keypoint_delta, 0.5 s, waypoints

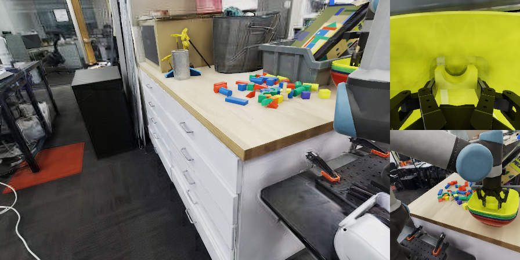R 642 234 814, 0 100 0, 92 0 38, 56. Camera 303, -3 47 88, 100 6 0

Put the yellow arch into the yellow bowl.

R500491500485499494514499506
